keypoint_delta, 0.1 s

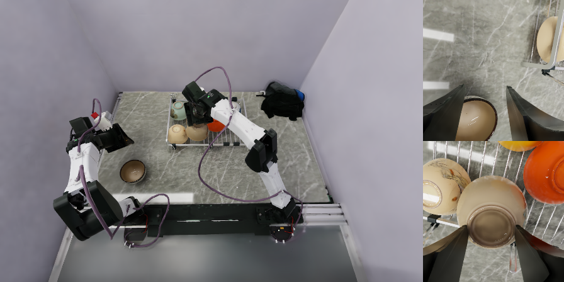R -50 687 508, -20 85 48, 96 7 28, 61. L -368 709 408, 21 71 67, 91 -40 14, 54. Camera 855, 2 86 51, 100 -2 0

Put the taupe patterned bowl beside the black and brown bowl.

R541452491461462502424501485 L538505543518419531555459540
